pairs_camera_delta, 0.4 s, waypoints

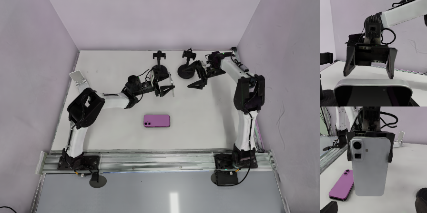R 141 -145 913, -96 27 8, -21 -88 43, 95. L 52 -128 887, 97 -25 -1, 22 85 -47, 71. Camera 948, -1 -45 -89

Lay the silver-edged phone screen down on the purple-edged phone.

R: position x=-14 y=+8 z=-9 rotation rx=-1.5 ry=-0.4 rz=-0.8 grip=+1 | L: position x=-1 y=-5 z=-15 rotation rx=+1.4 ry=+1.8 rz=-0.8 grip=-41
